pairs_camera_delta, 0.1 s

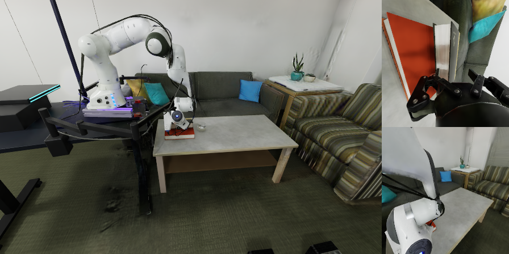R -103 -44 1349, -6 8 100, -6 -100 7, 89. Camera 744, 0 -87 -50

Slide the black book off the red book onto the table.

position x=-3 y=+16 z=+7 rotation rx=+1.9 ry=-1.0 rz=+0.7
